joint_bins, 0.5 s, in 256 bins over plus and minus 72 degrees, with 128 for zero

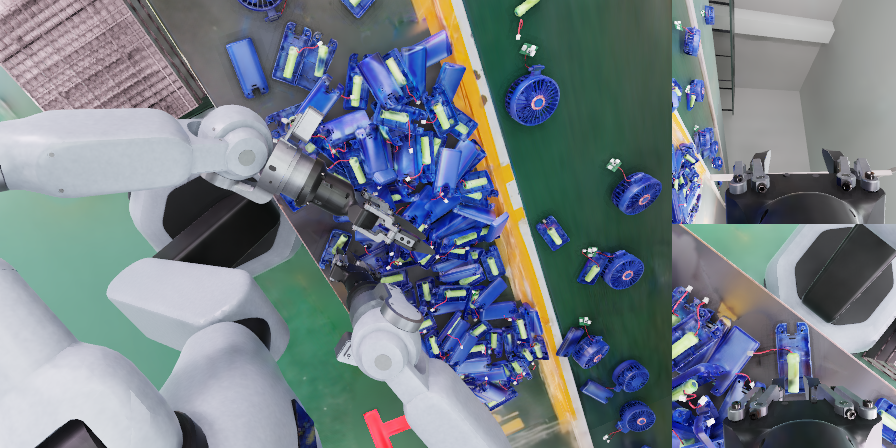R joints 33 79 -87 115 -15 23 -68, 239 11 40, -8 -7 -99, -63 78 0, 21. L joints 89 -30 -18 -117 -128 24 34, 369 101 253, 56 -79 23, -7 24 97, 60. Camera 320 470 753, -8 -48 -87, 89 -43 16

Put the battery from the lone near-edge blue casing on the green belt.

123 127 128 127 124 128 126 59 128 128 128 128 128 128 128 172
